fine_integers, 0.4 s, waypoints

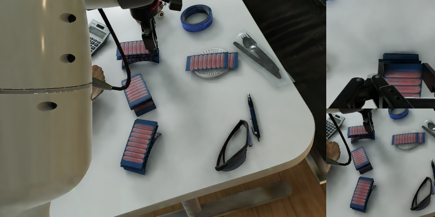R 662 119 48, -3 9 -100, -98 -22 1, 56. Camera -17 -219 717, 54 31 -78, 18 -95 -25
66204,11890,4773,-24097,19308,1240,5613

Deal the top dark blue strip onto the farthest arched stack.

66793,11750,4468,-24095,19420,962,6960
